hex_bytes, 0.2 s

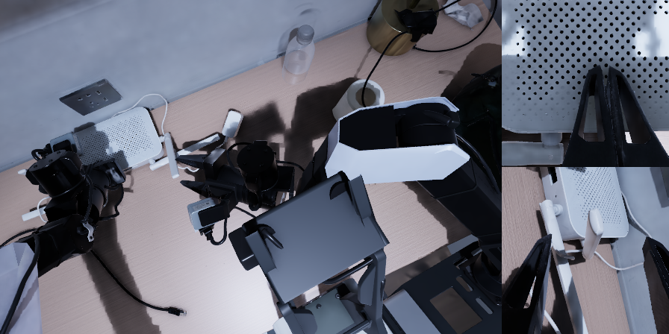R -125 611 97, -90 33 27, -6 -72 69, 49. L -320 684 122, -24 79 57, 92 0 39, 0. Camera 735, 0 99 17, 100 0 0

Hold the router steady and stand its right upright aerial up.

8017F587080080080086A7D08038407FE80B7FFFFF
